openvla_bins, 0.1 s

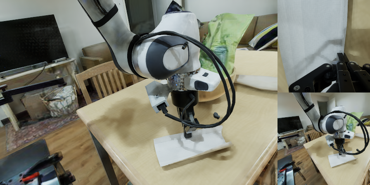R 154 130 498, 18 89 41, -8 -40 91, 3. Camera 385, -17 -89 -43

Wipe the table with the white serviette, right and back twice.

131 129 123 128 128 128 0
